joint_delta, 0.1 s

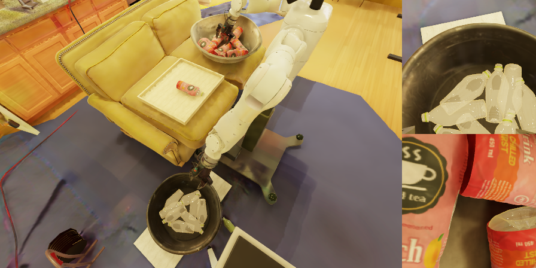R joints -44 -31 40 -84 -14 22 67, 521 -346 286, 33 7 -94, 94 -13 32, 84. L joints 74 14 -2 -89 -152 -12 14, 129 726 195, 16 51 -84, 93 -36 -4, 55. Camera -50 938 1127, 28 -44 -85, -86 -50 -2

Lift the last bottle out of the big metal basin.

R561449473593453446536501 L500500500500500500500501
